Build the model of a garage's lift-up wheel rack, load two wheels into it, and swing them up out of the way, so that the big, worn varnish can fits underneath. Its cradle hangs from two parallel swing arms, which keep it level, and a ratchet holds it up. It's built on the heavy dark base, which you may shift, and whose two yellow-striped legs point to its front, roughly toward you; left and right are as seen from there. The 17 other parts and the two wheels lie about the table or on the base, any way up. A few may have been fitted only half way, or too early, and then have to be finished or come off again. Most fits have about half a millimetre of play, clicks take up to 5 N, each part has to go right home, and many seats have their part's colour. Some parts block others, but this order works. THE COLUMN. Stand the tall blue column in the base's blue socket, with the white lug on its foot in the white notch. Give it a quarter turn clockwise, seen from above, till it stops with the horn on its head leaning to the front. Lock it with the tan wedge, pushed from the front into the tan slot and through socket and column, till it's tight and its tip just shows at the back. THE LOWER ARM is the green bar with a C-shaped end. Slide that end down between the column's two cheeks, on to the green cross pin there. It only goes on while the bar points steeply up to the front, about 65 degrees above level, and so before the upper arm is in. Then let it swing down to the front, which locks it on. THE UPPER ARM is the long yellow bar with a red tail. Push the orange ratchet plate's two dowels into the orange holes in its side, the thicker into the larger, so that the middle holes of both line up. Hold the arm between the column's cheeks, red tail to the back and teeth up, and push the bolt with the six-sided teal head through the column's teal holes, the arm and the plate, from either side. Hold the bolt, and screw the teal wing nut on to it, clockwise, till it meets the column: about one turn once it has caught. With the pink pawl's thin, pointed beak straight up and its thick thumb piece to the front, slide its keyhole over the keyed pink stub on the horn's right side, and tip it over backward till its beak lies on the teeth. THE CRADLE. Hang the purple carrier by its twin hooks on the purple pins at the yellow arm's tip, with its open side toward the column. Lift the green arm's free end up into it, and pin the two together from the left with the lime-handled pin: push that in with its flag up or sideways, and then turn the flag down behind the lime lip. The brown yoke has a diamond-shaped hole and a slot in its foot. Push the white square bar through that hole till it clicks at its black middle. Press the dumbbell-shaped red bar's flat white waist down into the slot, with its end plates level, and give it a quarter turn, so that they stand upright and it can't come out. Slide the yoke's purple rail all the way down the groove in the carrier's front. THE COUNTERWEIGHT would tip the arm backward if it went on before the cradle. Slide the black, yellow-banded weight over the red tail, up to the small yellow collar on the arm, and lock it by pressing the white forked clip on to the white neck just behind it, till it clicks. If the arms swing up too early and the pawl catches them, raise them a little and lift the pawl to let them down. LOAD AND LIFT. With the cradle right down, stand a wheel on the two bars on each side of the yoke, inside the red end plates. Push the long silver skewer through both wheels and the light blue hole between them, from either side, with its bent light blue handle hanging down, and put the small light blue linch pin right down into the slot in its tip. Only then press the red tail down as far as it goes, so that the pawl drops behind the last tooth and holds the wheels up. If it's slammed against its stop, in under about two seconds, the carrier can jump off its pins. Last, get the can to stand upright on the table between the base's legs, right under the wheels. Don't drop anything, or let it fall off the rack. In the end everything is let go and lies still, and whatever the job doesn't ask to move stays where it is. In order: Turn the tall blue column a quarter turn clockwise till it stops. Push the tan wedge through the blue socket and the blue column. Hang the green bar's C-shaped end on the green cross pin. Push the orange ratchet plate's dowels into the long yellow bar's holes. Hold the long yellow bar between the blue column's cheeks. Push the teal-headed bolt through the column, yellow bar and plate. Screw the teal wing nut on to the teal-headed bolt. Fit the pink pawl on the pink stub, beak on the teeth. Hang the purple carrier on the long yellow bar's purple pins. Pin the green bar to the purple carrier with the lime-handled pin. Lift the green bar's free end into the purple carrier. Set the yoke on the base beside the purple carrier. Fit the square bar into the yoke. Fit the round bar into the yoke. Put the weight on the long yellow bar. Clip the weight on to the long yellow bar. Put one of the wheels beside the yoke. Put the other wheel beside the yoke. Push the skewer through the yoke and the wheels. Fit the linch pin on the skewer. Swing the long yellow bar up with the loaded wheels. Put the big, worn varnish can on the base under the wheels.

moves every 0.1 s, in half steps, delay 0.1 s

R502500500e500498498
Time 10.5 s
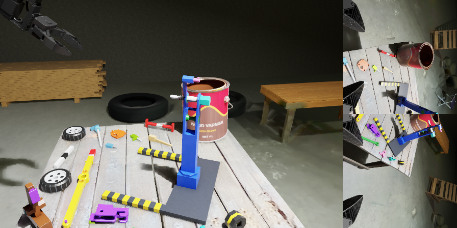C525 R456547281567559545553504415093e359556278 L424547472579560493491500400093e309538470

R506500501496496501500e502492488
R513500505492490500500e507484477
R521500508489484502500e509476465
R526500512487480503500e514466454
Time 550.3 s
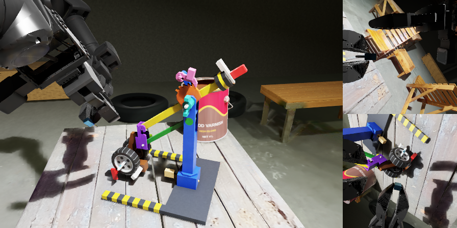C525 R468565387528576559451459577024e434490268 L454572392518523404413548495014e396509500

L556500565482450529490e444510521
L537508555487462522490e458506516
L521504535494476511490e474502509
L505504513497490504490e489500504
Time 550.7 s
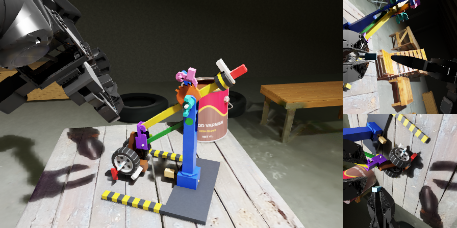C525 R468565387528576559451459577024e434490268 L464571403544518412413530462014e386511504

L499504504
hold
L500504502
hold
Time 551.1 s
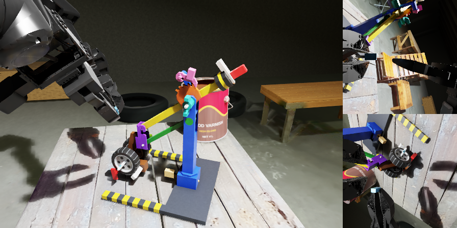C525 R468565387528576559451459577024e434490268 L465571404547517413413529459014e386511504

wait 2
L514508481e522504492
L536514438e561514474
L539514420e571518466
L519502449e541510480
L507500487
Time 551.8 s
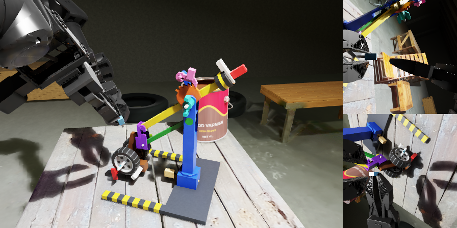C525 R468565387528576559451459577024e434490268 L470574394547517413413529459014e394513500

hold
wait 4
R501506506
R502512511
R500516510
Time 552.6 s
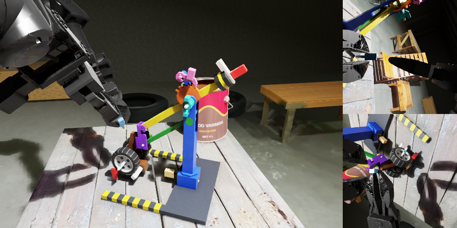C525 R468565387528576559451459577024e434490269 L470574393547517413413529459014e395514500

R501516506498500502500
R501514506
R503514507
R501514504
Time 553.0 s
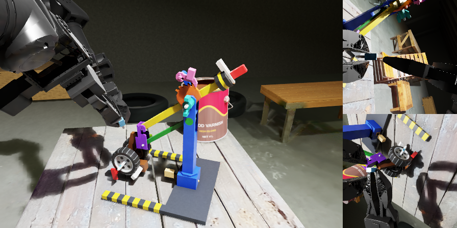C525 R468567390528576559450459577024e436491271 L470574393547517413413529459014e395514500

R501512504
R501512506
R503510505
R501510504
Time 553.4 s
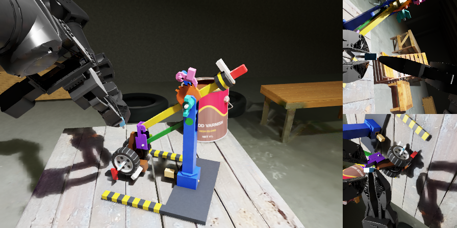C525 R469569391528576559451459577024e438491272 L470574393547517413413529459014e395514500

R503510505
R501510504
R502508502
R502508502
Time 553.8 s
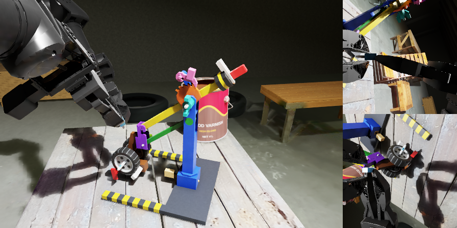C525 R469570391528576559451459577024e438492273 L470574393547517413413529459014e395514500

R502508502
R502508502
R500506502
R500506502
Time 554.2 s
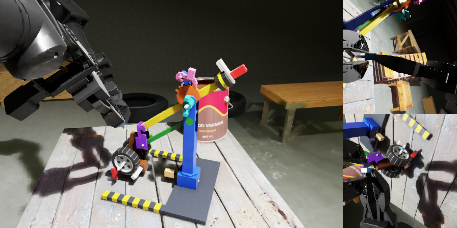C525 R469571392528576559451459577024e439492274 L470574393547517413413529459014e395514500

R502508502
R502508502
R502508502
R502508502
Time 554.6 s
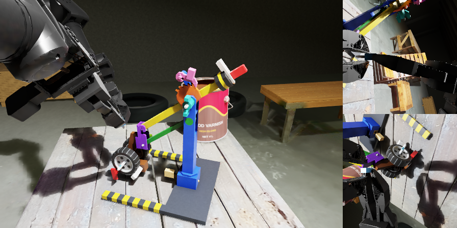C525 R469571392528576559451459577024e439492274 L470574393547517413413529459013e395514500

R502508502
R502508502
R500506502
R500504500
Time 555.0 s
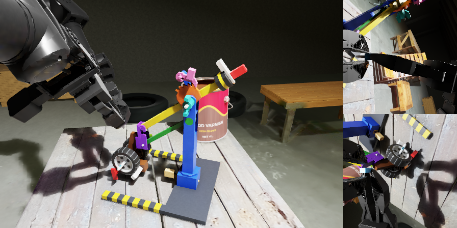C525 R470572393528576559451459577024e440493275 L470574393547517413413529459013e395514500

hold
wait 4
R498502500498500500476
R498500500498500500476
R498500502500500500484
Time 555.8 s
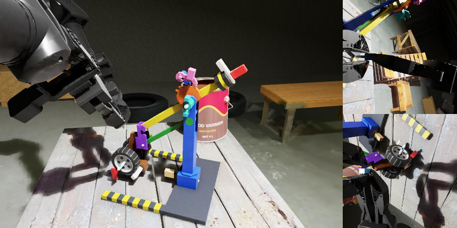C525 R470572393528577558451459577013e440493275 L470574393547517413413529459013e395514500

R500500500500500500491
R500500500500500500491
R500500500500500500491
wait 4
L500500500500500500514
L500500500500500500511
L500500500500500500509
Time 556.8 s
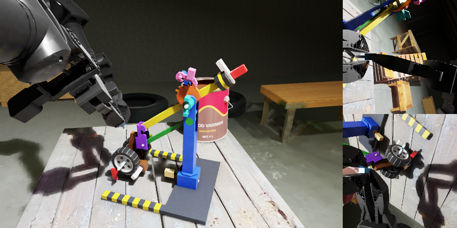C525 R470572393528577558451459577010e440493275 L470574393547517413413529459017e395514500

hold
hold
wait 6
L486496528e475492513
L459486579e427480536
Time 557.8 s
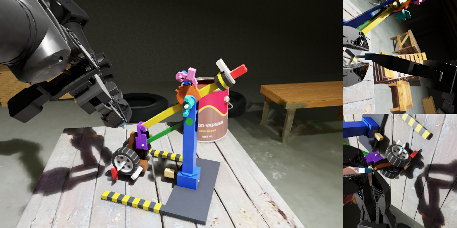C525 R470572393528577558451459577010e440493275 L470574394547517413413529459023e394513500

L450484592e412478539
L472494555e446488521
L489496512
L495500497
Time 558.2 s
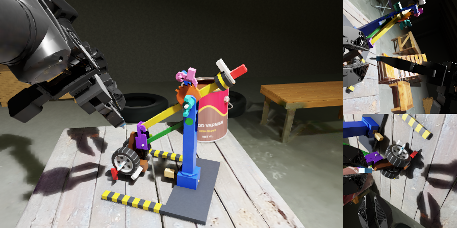C525 R470572393528577558451459577010e440493275 L464571406547517414414529458023e383511505

L496500497
L496500497
L496502497
L496502497
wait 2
R498500502498496500491e503498505
R494502507495488497491e509490514
R493502515489476494491e519480528
R493506515482466490491e526470542
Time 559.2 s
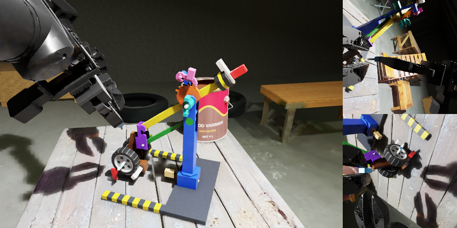C525 R468573394524578557446462575010e441491277 L464571406547517413414529459023e383511505

R496506509478460487491e528464553
R498506502474458486491e526458559
R502506488470458488491e524454562
R508504479468462489491e519452565
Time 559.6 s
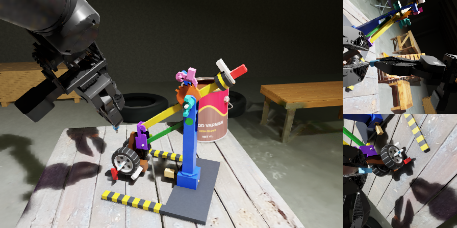C525 R465576394514586549424478561010e446484287 L464571406547517413414529459023e383511505

R516498473468468489491e513456562
R516494473471472492491e509462555
R517490477477480493491e505470542
R515490485487490493491e503480525
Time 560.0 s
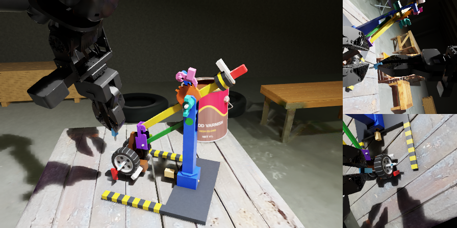C525 R466576388509594532411493545010e449477298 L464571406547517413414529459023e383511505

R509494496495496497491e500490510
R505498497
hold
hold
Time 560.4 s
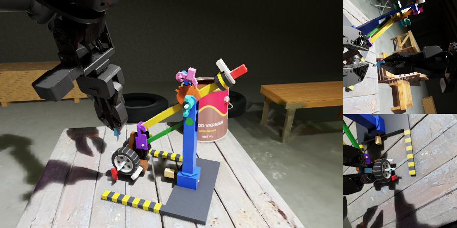C525 R468576387510595529410497542010e449475301 L464571406547517413414529459023e383511505

hold
R500524498494492499491e508516512
R499572494487480495491e522550531
R493588494484480497491e525562536
R486554497491490502491e514540521
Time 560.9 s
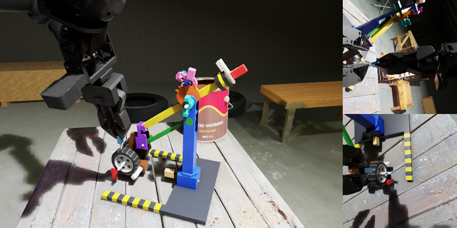C525 R469583386511597524406502535010e451479304 L464571406547517413414529459023e383511505

R495514503
hold
hold
hold
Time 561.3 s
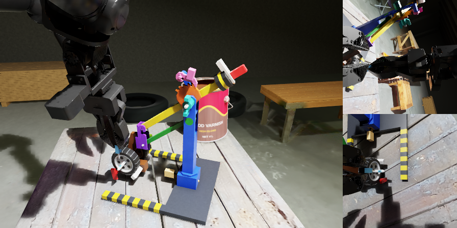C525 R467588386509597522405502532010e453483306 L464571406547517413414529459023e383511505

L489578522510498522500e504506499
L451714569528496563500e511516494
L424748588531496574500e512520492
L446638554518498543500e507512495
L485532513504500509500
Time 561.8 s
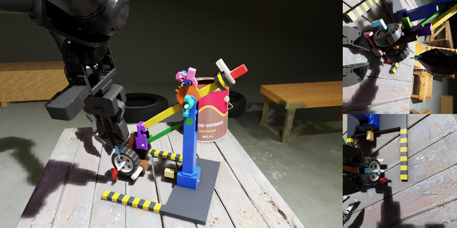C525 R467588386509597522405502532010e453483306 L454605417537545419409503460023e384513504

L504498499
L504498501
L504500501
hold
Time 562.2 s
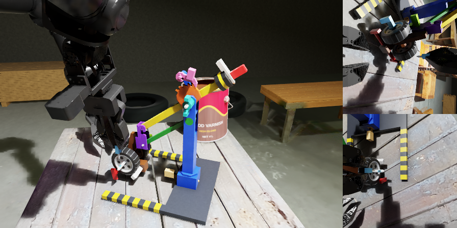C525 R467588386509597522405502532010e453483306 L453607418536546419408501460023e385514504

hold
R500510500e502506502
R500532502e505518507
R498540502498500498491e507522508
R494526499e503514507
R496508501
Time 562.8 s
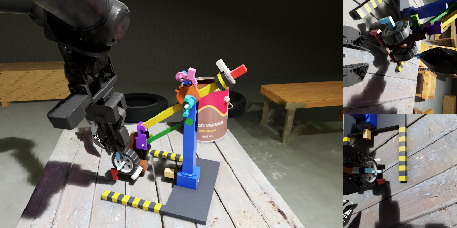C525 R468593386510597521405503532010e454486307 L453607418536546419408502460023e385514504

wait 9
R500502500
R500504500
R500504500
R500506500
R502506500
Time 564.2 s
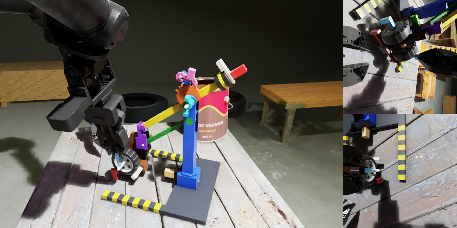C525 R467594387510597521405503532010e454487308 L454607418536546419408502460023e385514504

R502504500
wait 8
R500496500
R498490500
R498492500
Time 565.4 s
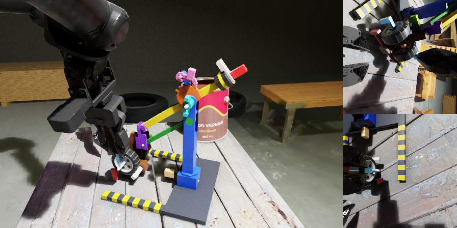C525 R467594387510597521405503532010e454487308 L454607418536546419408502460023e385514504

R500494500
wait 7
R502498500
hold
hold
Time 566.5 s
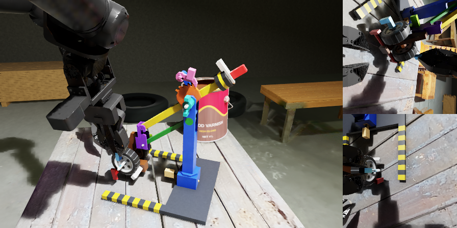C525 R467593387511597521405503532010e454486308 L454607418536546419408502460023e385514504

hold
hold
R502502500
R500502498500502498491
R500502498
R496502499
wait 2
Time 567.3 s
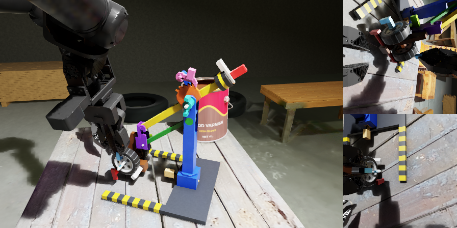C525 R468593387512597521406504533010e454486307 L454607418536546419408502460023e385514504

R498504500
R498504500
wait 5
R500504500500498500491
R500504500
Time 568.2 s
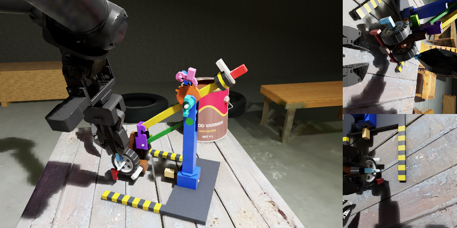C525 R467594387512597521406504533010e454487307 L454607418536546419408502460023e385514504

R502506500
hold
hold
hold
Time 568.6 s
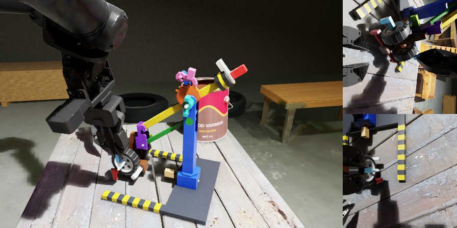C525 R467594387511597521405504532010e454487308 L454607418536546419408502460023e385514504

hold
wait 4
R500502498
R500504498
R500504500
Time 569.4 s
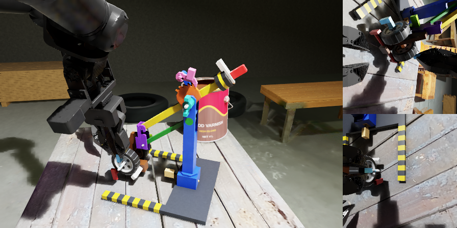C525 R468595387511597521405504532010e454487308 L454607418536546419408502460023e385514504

R500504500
R500506500
R500506500
R500506500
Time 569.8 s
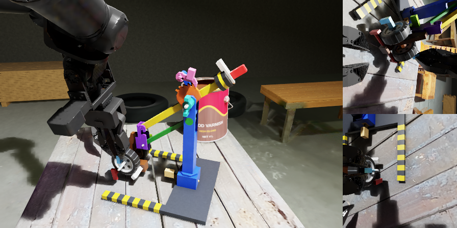C525 R468595387511597521405504532010e454488308 L454607418536546419408502460023e385514504

R500504500
R500504500
R500506500
R500506498
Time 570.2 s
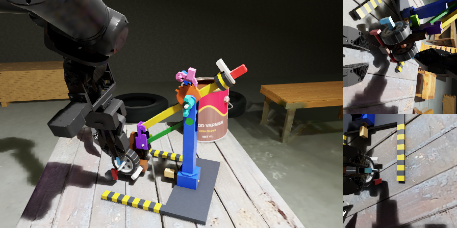C525 R468596387511597521405504532010e454489308 L454607418536546419408502460023e385514504

R500506498
R500504500
R500506500
R500506500
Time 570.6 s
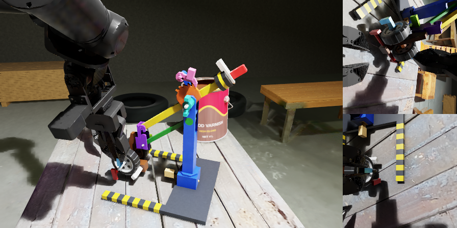C525 R468597387511597521405504532010e454489308 L454607418536546419408502460023e385514504

R500506500
R500504500
hold
hold
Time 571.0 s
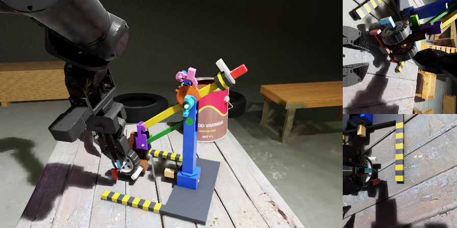C525 R468598387511597521405504532010e454490308 L454607418536546419408502460023e385514504

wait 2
R500500500500500500519
R500500500500500500519
R500500500500500500516
R500500500500500500507
hold
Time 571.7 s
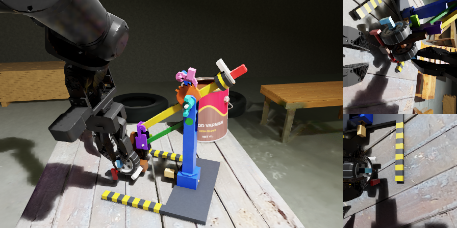C525 R468598387511597521405504532026e454490308 L454607418536546419408502460023e385514504

hold
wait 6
R499470494e496480491
R492414482e486446470
R490392479e481436463
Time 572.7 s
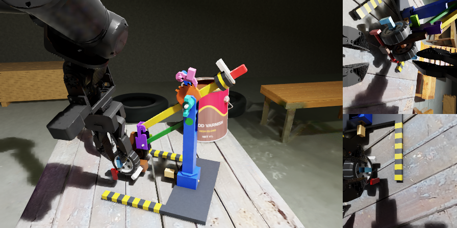C525 R467598386511597521405504532027e454489308 L454607418536546419408502460023e385514504

R502432492e488462477
R502480498
hold
hold
